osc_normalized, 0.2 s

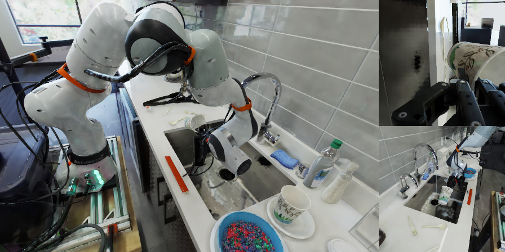R 459 67 246, -4 98 -20, 1 20 98, 10. Camera 105 -601 774, 35 76 -55, 92 -39 5

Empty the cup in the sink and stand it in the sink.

[-0.004, -0.003, -0.097, -0.229, -0.011, 0.000, 0.80]
